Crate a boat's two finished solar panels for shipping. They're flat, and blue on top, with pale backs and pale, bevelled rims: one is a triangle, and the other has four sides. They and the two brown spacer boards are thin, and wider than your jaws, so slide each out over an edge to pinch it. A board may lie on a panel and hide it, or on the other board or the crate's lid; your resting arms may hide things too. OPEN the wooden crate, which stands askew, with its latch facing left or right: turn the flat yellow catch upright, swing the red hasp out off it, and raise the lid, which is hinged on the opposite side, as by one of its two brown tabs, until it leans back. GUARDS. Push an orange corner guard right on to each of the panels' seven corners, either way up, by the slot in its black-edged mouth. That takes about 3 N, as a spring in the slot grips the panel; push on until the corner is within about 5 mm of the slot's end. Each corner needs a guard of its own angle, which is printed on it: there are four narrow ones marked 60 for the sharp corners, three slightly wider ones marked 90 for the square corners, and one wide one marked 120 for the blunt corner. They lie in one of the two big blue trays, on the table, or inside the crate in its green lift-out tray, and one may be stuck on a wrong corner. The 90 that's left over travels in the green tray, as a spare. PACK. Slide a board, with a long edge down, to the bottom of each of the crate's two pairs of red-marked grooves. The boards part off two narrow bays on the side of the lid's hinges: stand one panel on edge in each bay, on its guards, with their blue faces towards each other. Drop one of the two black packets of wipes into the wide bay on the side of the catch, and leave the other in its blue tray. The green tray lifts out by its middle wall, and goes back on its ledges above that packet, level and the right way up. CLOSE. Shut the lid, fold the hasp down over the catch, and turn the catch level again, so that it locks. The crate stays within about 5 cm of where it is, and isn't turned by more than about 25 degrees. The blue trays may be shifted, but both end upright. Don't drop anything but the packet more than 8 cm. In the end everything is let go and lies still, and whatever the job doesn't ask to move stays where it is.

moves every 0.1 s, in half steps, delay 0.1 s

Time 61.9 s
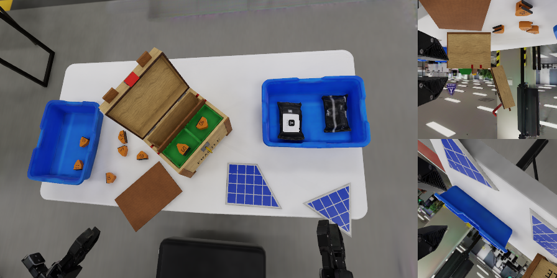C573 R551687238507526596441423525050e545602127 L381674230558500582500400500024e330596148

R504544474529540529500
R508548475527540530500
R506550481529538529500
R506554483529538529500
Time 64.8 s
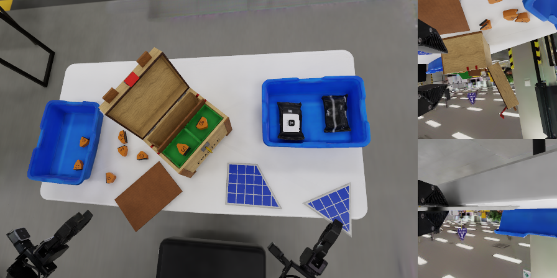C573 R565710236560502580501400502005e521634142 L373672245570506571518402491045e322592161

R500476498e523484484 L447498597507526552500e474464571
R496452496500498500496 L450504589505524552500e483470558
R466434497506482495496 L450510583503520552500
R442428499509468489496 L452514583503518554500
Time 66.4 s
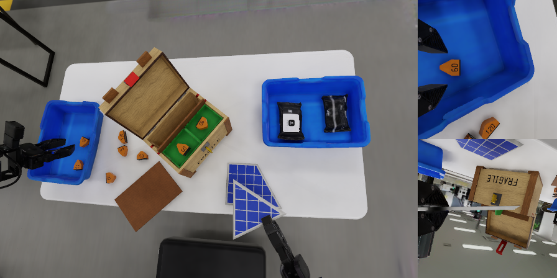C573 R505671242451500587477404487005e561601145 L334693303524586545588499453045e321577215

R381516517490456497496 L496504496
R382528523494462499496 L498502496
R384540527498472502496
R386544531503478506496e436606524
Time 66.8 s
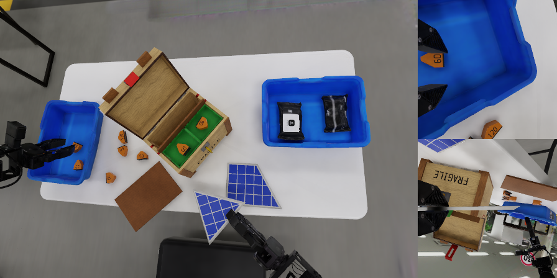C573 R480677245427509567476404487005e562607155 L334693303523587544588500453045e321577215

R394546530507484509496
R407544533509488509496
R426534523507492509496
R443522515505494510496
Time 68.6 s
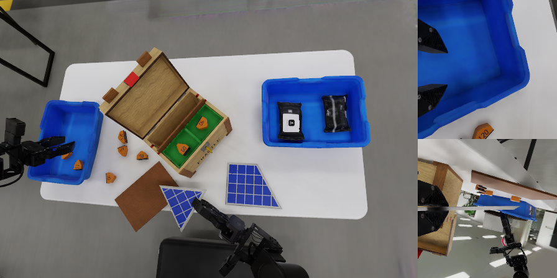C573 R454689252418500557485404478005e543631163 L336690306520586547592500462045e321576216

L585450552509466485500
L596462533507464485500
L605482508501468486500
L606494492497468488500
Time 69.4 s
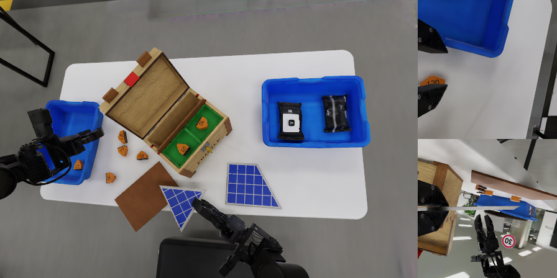C573 R454689252418500557485404478005e544631163 L369683310502584555599489513045e325577223

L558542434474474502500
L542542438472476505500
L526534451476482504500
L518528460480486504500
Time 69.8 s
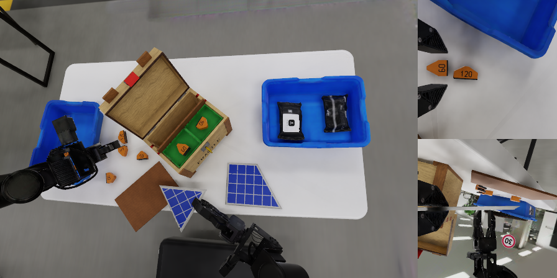C573 R454689252418500557485404478005e544631163 L379691298490592539595496532045e331579232

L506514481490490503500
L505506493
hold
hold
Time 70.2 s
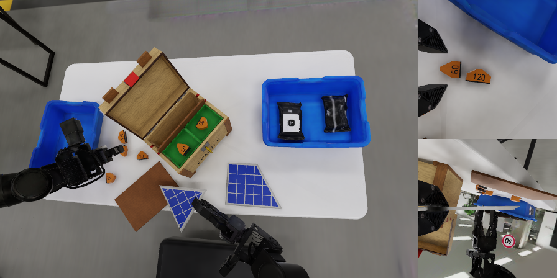C573 R454689252418500557485404478005e544631163 L380694294487594533593500537045e333581235

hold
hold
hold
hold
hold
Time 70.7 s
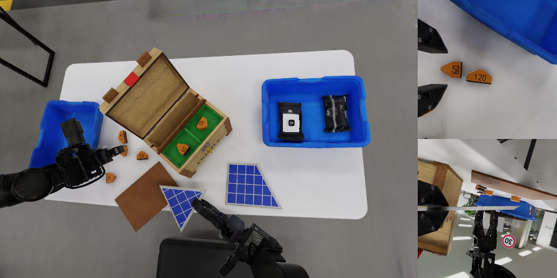C573 R454689252418500557485404478005e544631163 L381694294487594532593500538045e334581235

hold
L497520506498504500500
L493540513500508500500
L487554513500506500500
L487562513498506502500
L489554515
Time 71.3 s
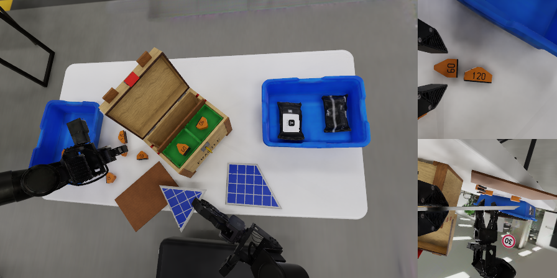C573 R454689252418500557485404478005e544631163 L380702297489594532594499534045e336583237

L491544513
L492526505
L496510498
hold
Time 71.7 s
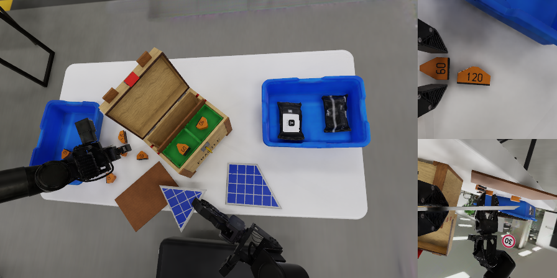C573 R454689252418500557485404478005e543631163 L379709299489594532594500533045e340587240

hold
hold
R514502483501508506496 L498500498500502500460
R529502465501518512496 L498500500500502500460
R558518452499534508496 L498498502502500500466
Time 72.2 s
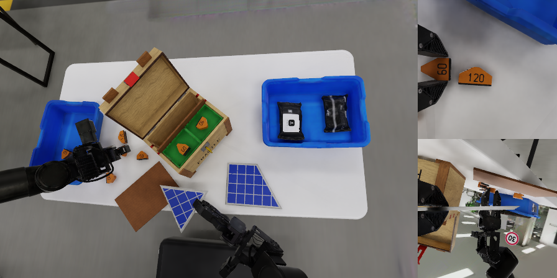C573 R456688250420496560487403477005e543630160 L379709298489594532595500532033e340587240

R584524452498544502496 L498498502502500500469
R600526473497550492496 L503474492500502500469
R606522498497554484496 L508450483500502500469
R602498535499556484496 L539442470505516489490
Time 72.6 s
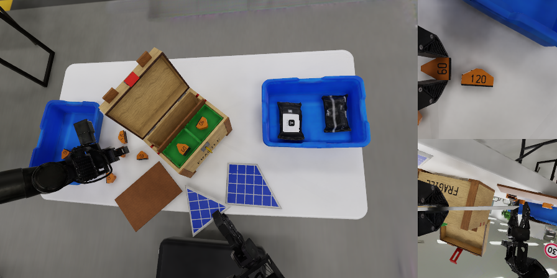C573 R474692244444497583479404483005e538627146 L379706297489594531595501532032e338585238

R592484556501556486496 L566448456506532479490
R569462576506550495496 L587460438504542478490
R548454580508544503496 L599466439508548479490
R531454569508534503496 L610478433508550483490
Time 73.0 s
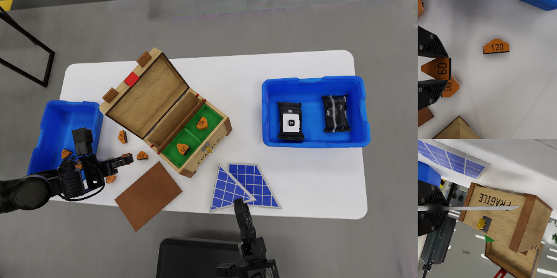C573 R490688255479499598468406492005e529628139 L394697287510593535599487508032e332581233

R521462556508524503496 L608486432509550487490
R513480531504512502496 L616490433511550489490
R505492514 L616498433511550493490
R502498504 L620502432514550497490
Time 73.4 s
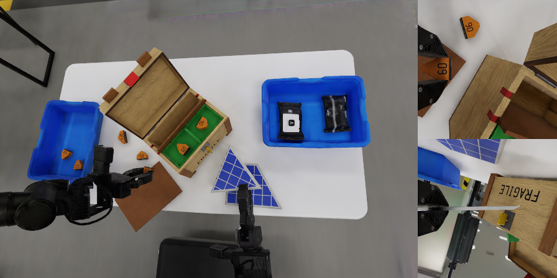C573 R494682264493495600469405493005e522632140 L417694274531588535593479471032e334581235

R502498504 L621504436514550499490
R502500504 L623506436514550499490
L621506444518550498490
L610504456518546496490
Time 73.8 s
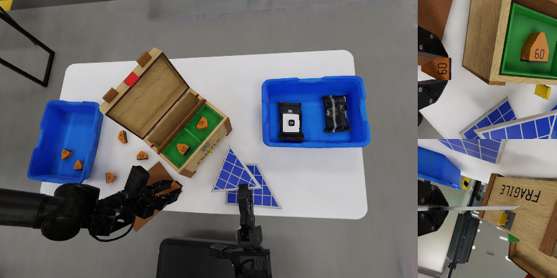C573 R494682264493495600468405493005e522632140 L442694261544584531576484437032e347586246

L601500464516542495490
L578496477511532493490
L561492486507524493490
L530496495504512496490
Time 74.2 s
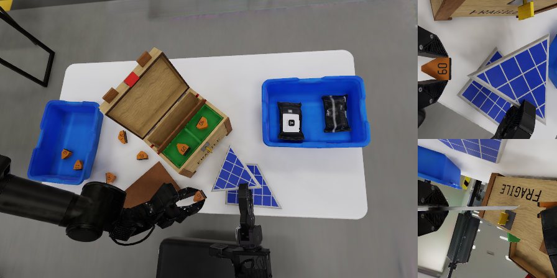C573 R494682264493495600468405493005e522632140 L460694255555580526556488418032e360589253

L512496501e500508498
hold
hold
hold
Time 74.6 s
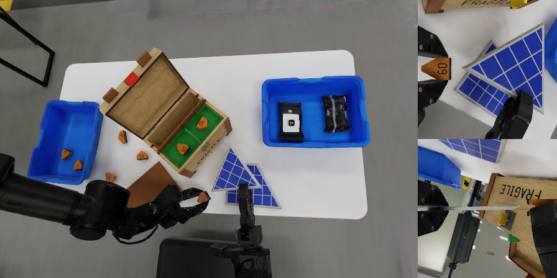C573 R494682264493495600468405493005e522632140 L462694254556579524553488416032e361590253

hold
L507498505500498502490
L509496509498496502490
L513494509
L513494513
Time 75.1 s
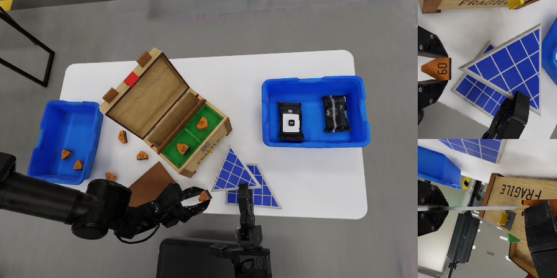C573 R494682264493495600468405493005e522632140 L464694255556579525554488417032e362589254

L515492511
L513492509
L513492509
L515492511
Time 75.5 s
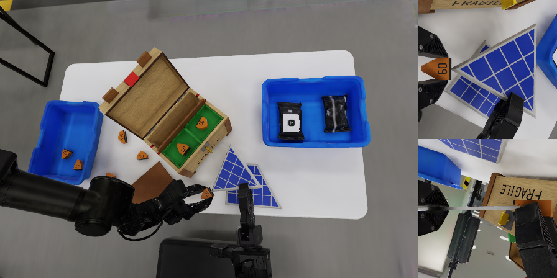C573 R494682264493495600468405493005e522632140 L466693257555580525554488417032e364589254

L509494507
L504496504
hold
hold
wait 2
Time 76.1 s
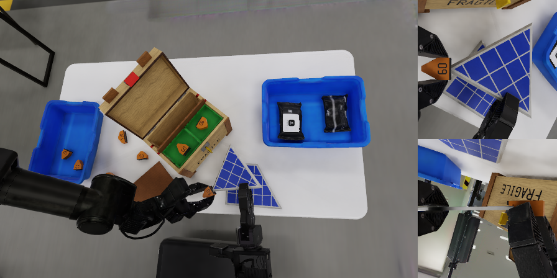C573 R494682265493495600468405493005e522632140 L467692258555580525554488417032e365588255

hold
hold
hold
L511496505
L517494510500500502490
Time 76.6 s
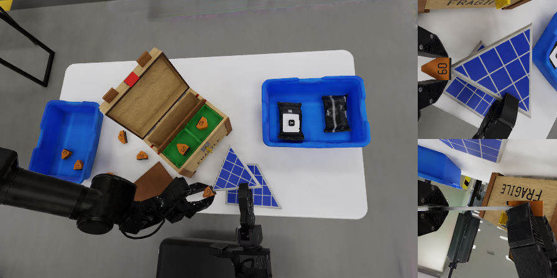C573 R494682265493495600468405493005e522632140 L467692258555580525554488417032e366588255

L519492514
L519492514
L515492513
L513494511
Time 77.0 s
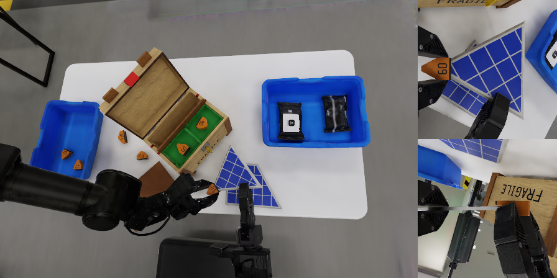C573 R494682265493495600468405493005e522632140 L471691260554580524554489417032e369587256

L507496505
L502498504
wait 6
L502498500500500500514
L502498500500500500508
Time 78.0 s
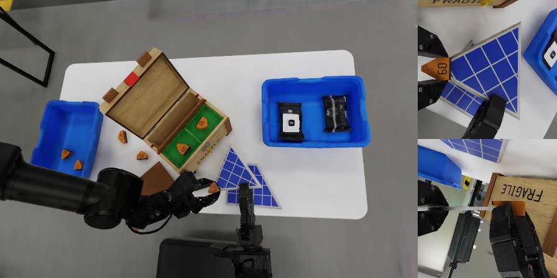C573 R494682265493495600468405493005e522632140 L472690261554580525554489417032e370587257

L502498502500500500506
R504494502 L493508493
R504494502 L493508493
R504496500 L495506494
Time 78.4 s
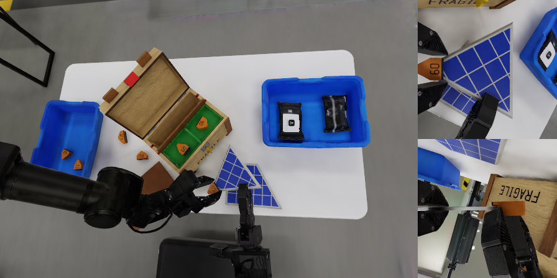C573 R494683264493496600468405493005e522632140 L473689262555580525554489417039e369587257

R502498500 L478494484
L462484475
L443468471500510496500
L437458466501518494500
